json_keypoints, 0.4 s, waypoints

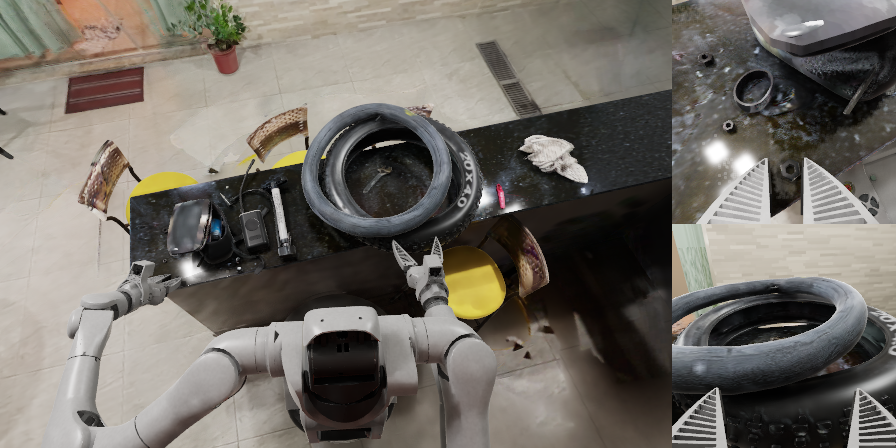R 349 -251 147, 92 2 -39, 2 -100 0, 119. L 320 530 23, 53 -17 -83, -31 -95 0, 30. Camera -130 14 1231, 46 -2 -89, -6 -100 -1
{"right": {"points": [239.0, -253.5, 194.3, 348.0, -182.0, 147.5, 350.7, -320.5, 147.2]}, "left": {"points": [256.7, 550.7, 123.3, 312.2, 506.2, 23.5, 327.6, 553.7, 23.4]}}

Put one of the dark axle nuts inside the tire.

{"left": {"points": [257.3, 548.1, 120.5, 314.8, 508.9, 21.0, 326.4, 545.0, 20.7]}}
